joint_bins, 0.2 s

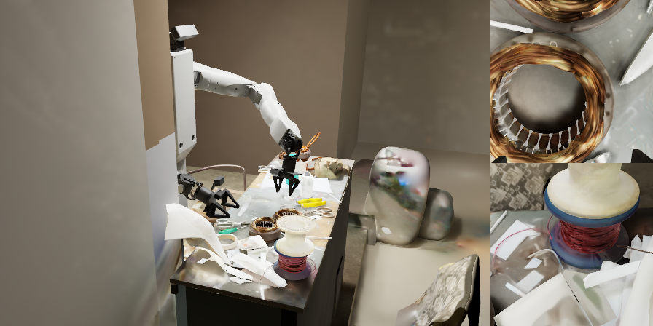R joints 31 -3 -4 125 -5 -25 0, 444 -253 184, 93 -2 -37, -2 -100 -2, 89. L joints 70 36 -95 -87 10 26 62, 571 42 159, -8 -24 -97, -94 34 -1, 60. Camera 1002 -1657 928, -32 88 -34, 94 34 0

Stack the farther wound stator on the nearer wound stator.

128 128 128 128 128 128 128 253 125 130 132 128 123 125 132 169
